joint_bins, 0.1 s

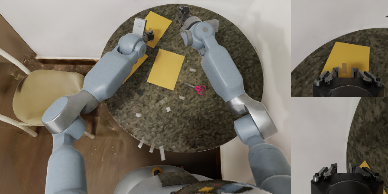R joints -14 76 -2 63 120 13 38, 821 -142 111, 86 11 -50, -50 -6 -86, 29. L joints 3 -76 35 -55 -67 32 -19, 781 -2 33, 71 -27 -65, -36 -93 -1, 31. Camera 115 62 913, 34 -3 -94, -7 -100 0

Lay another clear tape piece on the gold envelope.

128 128 128 128 128 128 128 75 133 141 131 103 120 127 117 79
